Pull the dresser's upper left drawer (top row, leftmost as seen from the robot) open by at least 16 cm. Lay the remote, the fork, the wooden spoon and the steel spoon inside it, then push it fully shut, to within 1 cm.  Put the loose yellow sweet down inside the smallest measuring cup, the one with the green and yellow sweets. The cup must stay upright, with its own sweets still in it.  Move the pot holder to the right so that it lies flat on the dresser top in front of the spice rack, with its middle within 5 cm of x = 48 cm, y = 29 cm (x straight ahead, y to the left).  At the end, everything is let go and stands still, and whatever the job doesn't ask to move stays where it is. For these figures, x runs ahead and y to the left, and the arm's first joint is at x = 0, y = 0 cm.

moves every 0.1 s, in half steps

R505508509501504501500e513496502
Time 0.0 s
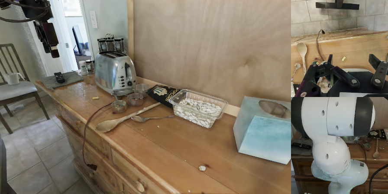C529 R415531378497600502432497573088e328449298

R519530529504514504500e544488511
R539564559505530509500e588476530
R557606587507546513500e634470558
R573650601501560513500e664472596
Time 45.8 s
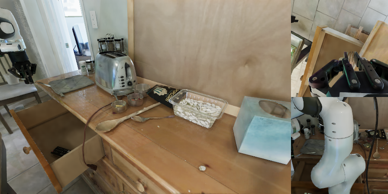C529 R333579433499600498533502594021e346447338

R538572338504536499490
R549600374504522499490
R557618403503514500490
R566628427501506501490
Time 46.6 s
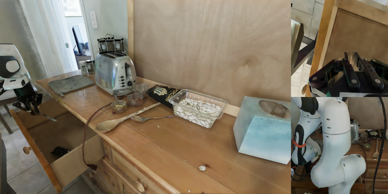C529 R349614408500600500538500593021e352452350

R578616487499488501490e537572621
R572614490499488501490e526580618
R564612489499486499490
R551612485499488499490
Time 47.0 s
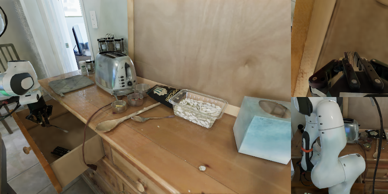C529 R359631404498600500532501595021e358463367

R546610479500490497490
R539590483500492497490
R533570488
R524542499
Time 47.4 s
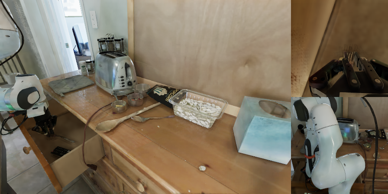C529 R363644400498600499529501596021e359475379

R518520508
R515504510
R514496509
R514494506
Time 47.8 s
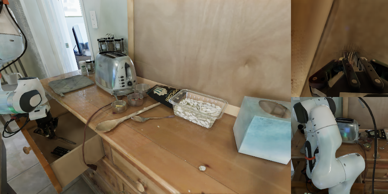C529 R363647400498600499528501596020e359478381

R514494506
R513492505501500499515
R513492505501500499515
R514492503500500497515
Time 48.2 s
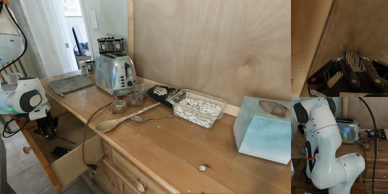C529 R363647400498600499528501596028e359478381

R514494503500500497507
R513494505
R508494503
R504494502
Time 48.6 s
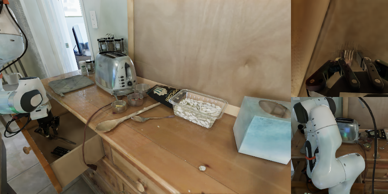C529 R365647401499600500528501596036e360478381

R501494499
R499494499
R499494499
R500494497
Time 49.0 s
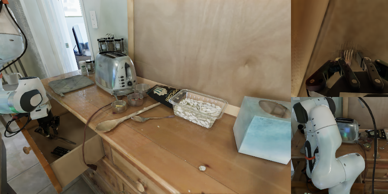C529 R365647401500600500528500596036e359478381

R502496496
R500496494
R500498494
R499498493
R500498494
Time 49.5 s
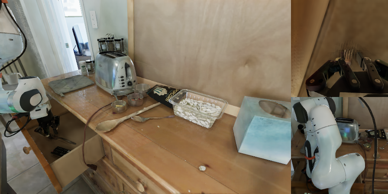C529 R365646401500600500528500596036e359478381

hold
hold
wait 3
R499484501
R499466501
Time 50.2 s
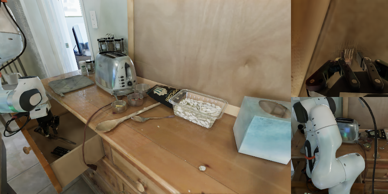C529 R365646401500600499528501596036e359477380

R487422507501504501500
R474384513501508501500
R449350507501516501500
R431328499501524501500
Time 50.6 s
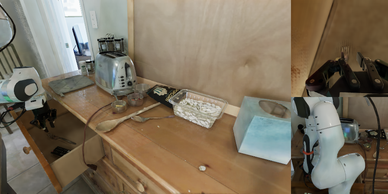C529 R363635402500600499530501596036e358467371

R430314486501528501500
R437306477503528500500
R471300472504522499500
R499298473506516497500
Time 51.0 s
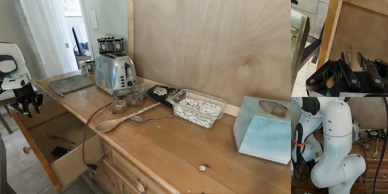C529 R351610402498600497541503591036e351449343

R537302479506506497500
R561308484506500497500
R611338492506484497500
R651366501507470499500
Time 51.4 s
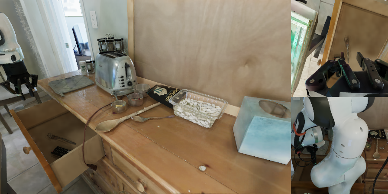C529 R360580398499600498539502592036e342445307

R694410508504458499500
R718442510501450499500
R725472497499446499500
R725488486497444497500
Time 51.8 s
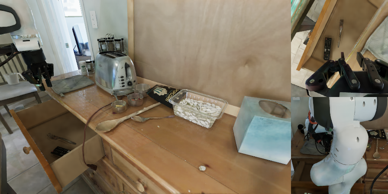C529 R388569396498600502515498599036e344446301

R717502469494446497500
R712508454493448496500
R706514439493450496500
R703516427495450494500
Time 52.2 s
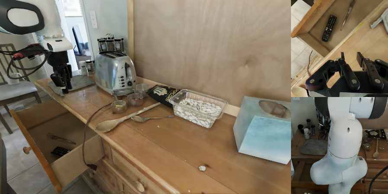C529 R413569389497600502491498600036e350445305

R703518419495450494500
R705518415493450493500
R707518413495452491500
R709520413495452491500
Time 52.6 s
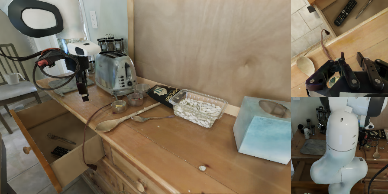C529 R441570373496600502463497593036e358445312

R699522420495456491500
R693524425495458491500
R670524439492464491500
R652522448492470491500
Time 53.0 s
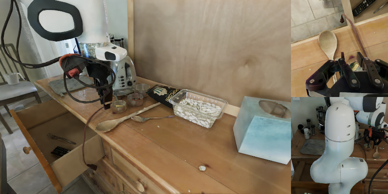C529 R462572361497600503445496583036e366446321

R619520463490478493500
R594516475492484494500
R568512485493492496500
R550508492493496496500
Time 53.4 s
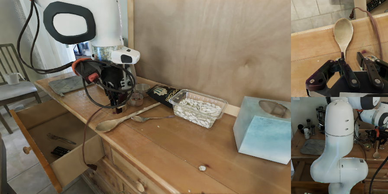C529 R471574357498600502438498579036e372449328

R538506494494498497500
R534504495494500497500
R531504495
R533504497
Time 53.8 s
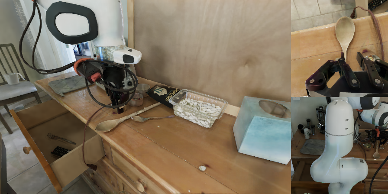C529 R473573357499600501438498578036e373449329

R528506495
R521506496
R513504499
R504502502
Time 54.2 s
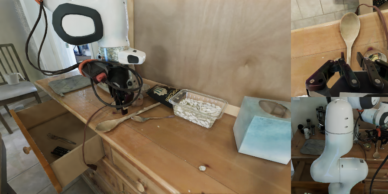C529 R476574356499600498438501579036e375450332

hold
R496496504
R496496501
R496496501
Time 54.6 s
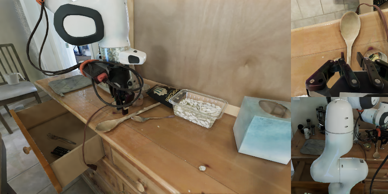C529 R476575356499600498438501579036e375450332

R496496501
R496496501
R496496501
R496496501
R496498501
R494498500
R494500500
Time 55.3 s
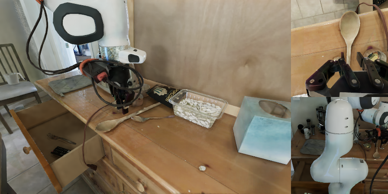C529 R477574357500600499438501579036e375450332

R493502498
R496504498
R496502498
hold
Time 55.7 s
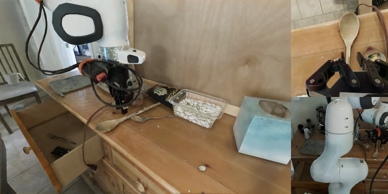C529 R476574357499600499438500579036e374450331

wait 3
R501512499
R500522500
R500542500
R503558500
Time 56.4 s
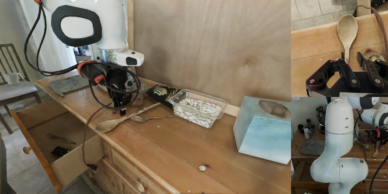C529 R474575357498600499438499579036e374450331

R510560499
R514558498
R517546498
R520534498
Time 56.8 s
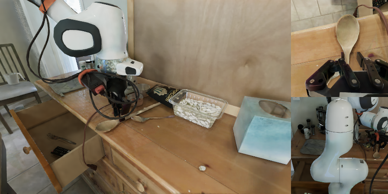C529 R473582357497600500438499579036e377452334

R520524498
R520520498
R518516499
R518516499
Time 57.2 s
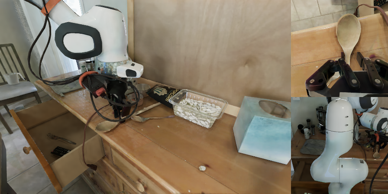C529 R473584357497600500438499579036e378452335

R518516499
R518516499
R517516498500500494464
R517514498500500494464
R514514498499500496468
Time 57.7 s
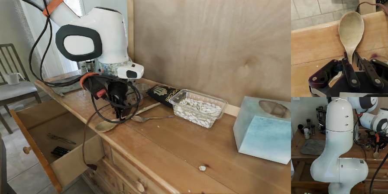C529 R474585357499600500438499579019e378453336

R510510499499500499478
R506508500499500499483
R506508500499500499483
R506508500499500499483
R504508499
R504508499
R504508499
R504508499
R503508500
R501494499496500504490
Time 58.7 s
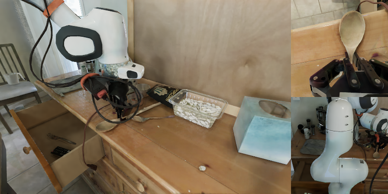C529 R475585357500600500438500579017e378453336

R501478499491500508490
R485466484488500514490
R467456471485500517490
R450444456487502512490
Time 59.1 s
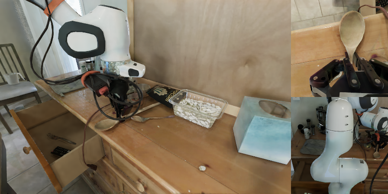C529 R474583355496600496437500578016e378452335

R437436447493502507490
R416408469503512497490
R393386494512520489490
R347404545513540491490
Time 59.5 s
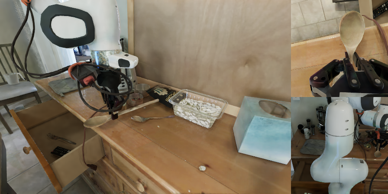C529 R468574351498600494442504581016e370448325

R311432585513556493490
R286462611509568497490
R280482619506574500490
R286490613501576501490
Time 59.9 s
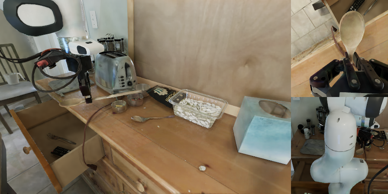C529 R440569369499600500471500596016e355445310

R297492605500578500490
R303494597499578499490
R303494594500578500490
R298498586500572500490
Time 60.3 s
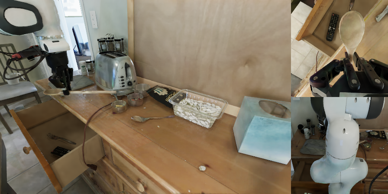C529 R411570387500600499508501600016e347445306

R295500577500568500490
R290506554500558500490
R288510537500550500490
R297532518501542499490
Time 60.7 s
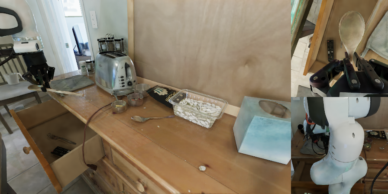C529 R379572398499600499534502594016e342445305

R306550507501536499490
R347586498501528499490
R384614496501524499490
R431644499500520500490
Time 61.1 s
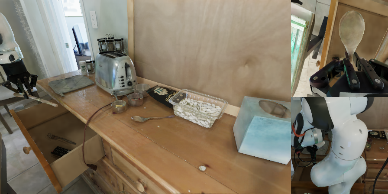C529 R356584400501600502545498589016e341445310

R459664503497518503490
R476670512494510503490
R485672519493502504490
R495664535493484504490
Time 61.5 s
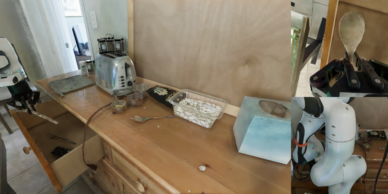C529 R352607400501600502546497589016e349447336

R504656551493472504490
R514650558494468503490
R514646561494468500490
R505642550496474496490
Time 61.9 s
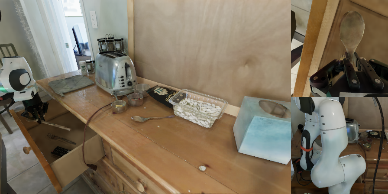C529 R353627407497600501533500594016e357460363

R502638540496480496490
R502612528497484494490
R504588521499488496490
R511554517500492494490
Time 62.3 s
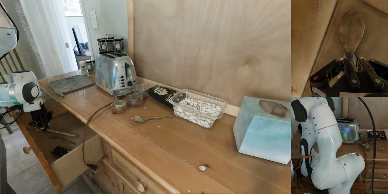C529 R351643410497600500527501596016e355475379

R515528513500494494490
R517510512500494494490
R514500509500494494490
R514496506500494494490
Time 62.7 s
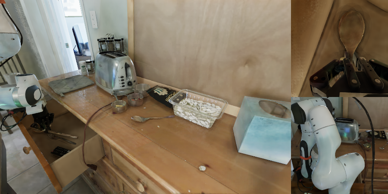C529 R351647411497600500527501596016e355478382

R514496503500496494490
R514496503500496494514
R513496502500496494514
R510496502499496496514
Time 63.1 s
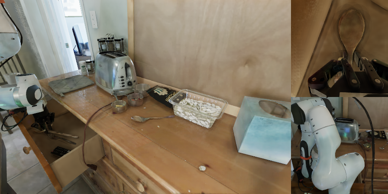C529 R352647411498600500525501597028e354478382

R504496502499498496505
hold
hold
hold
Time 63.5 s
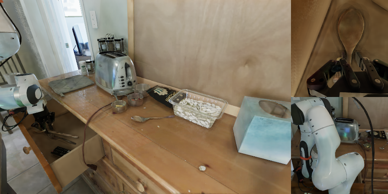C529 R352647412499600500524500597030e353478382

hold
R503498497
R503498497
R503498497
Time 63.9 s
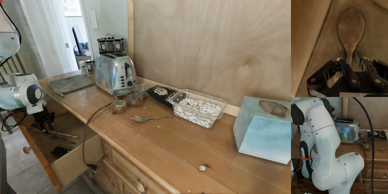C529 R352647411500600500524500597030e353478382

hold
hold
hold
hold
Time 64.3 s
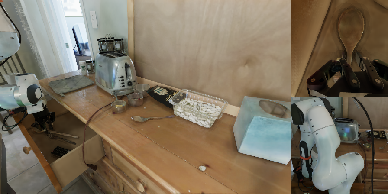C529 R353646411500600499524501597030e353478382

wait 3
R499482499
R499462499
R502418487501506501500
R505378476500510503500
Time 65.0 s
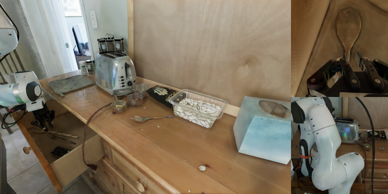C529 R353642412501600499525501597030e354473377

R499344452500520503500
R495320433501528501500
R492306425501532501500
R493300422503530500500
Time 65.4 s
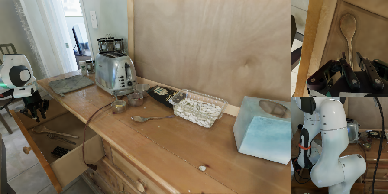C529 R351619407498600499539502592030e356456355

R506296434501520499500
R520294445502512496500e368436210
R547296459504502496500
R567304470507496496500
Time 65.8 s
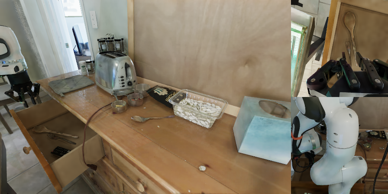C529 R355591400500600496546504589030e342445320

R613342474508486500500
R648376476508480503500
R685422475507472504500
R706452474501468504500
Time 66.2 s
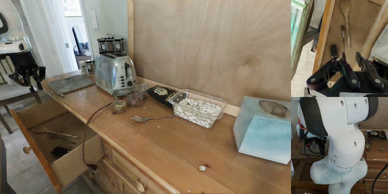C529 R377571395502600500538499592030e336446300

R712474469500466506500
R712486466500466506500
R712494457498466507500
R711500450497466506500
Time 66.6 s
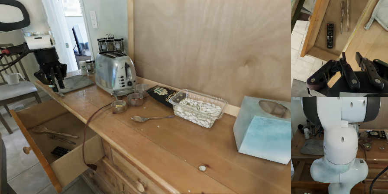C529 R408567387501600501525499597030e341445304

R713506446497466506500
R714510442497466503500
R715514443497466503500
R718520446497466503500
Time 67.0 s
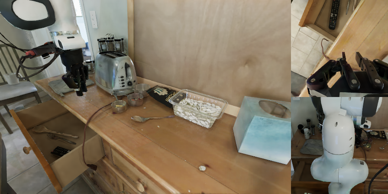C529 R434566376501600501512499599030e350444311

R717526453497468503500
R715532460497468503500
R715540469498470504500
R716544473498470504500
